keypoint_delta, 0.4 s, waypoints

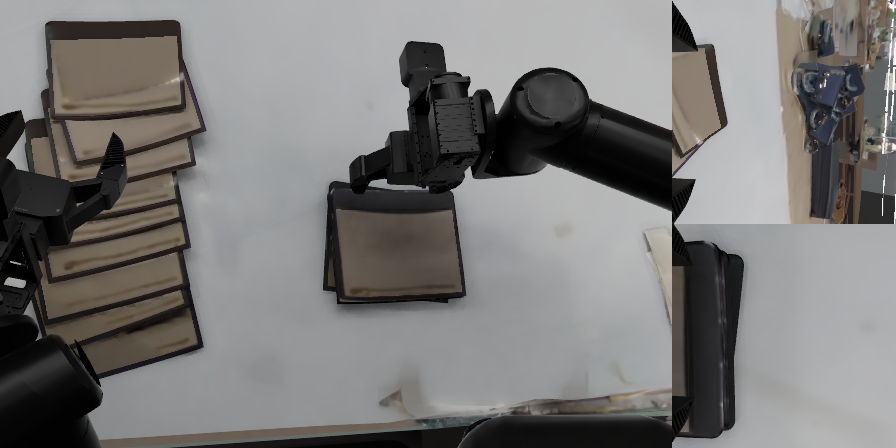R 235 805 309, -1 100 2, 100 0 7, 94. L -161 667 311, 18 29 94, 98 -3 -18, 94. Camera 863, 18 94 30, 98 -19 0

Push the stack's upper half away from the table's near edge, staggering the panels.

R511485359501499496501499496
